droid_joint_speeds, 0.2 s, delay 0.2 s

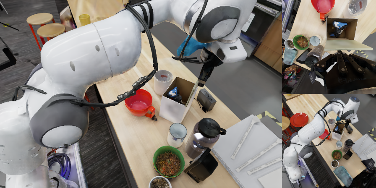R joints 1 19 -2 -67 3 87 57, 653 6 257, 0 3 -100, 84 54 2, 1. Camera 250 -289 697, 29 60 -75, 90 -44 0

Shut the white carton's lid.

[0.11, -0.15, 0.07, -0.35, -0.03, 0.18, 0.18, 0.98]
